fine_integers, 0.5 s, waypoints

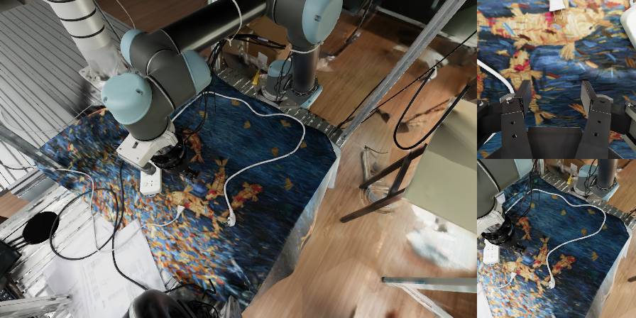R 643 37 138, -10 0 -100, 19 -98 -2, 55. Camera 775 330 761, -41 -28 -87, -62 79 4
64257,3736,13794,-31116,-2924,1549,5495

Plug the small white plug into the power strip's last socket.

69485,5352,8462,-31118,-4535,2190,4299
